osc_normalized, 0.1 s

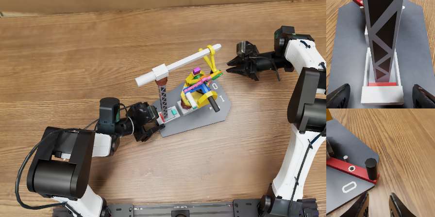R 459 -184 63, 13 86 -50, 99 -16 -1, 22. L 300 71 29, 34 -81 -48, -92 -38 -1, 65. Camera 34 27 900, 33 2 -94, -4 -100 -4

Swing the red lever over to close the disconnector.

[0.000, 0.000, 0.000, 0.000, 0.000, 0.000, 0.54, 0.000, 0.002, -0.002, 0.000, 0.000, 0.000, -0.41]
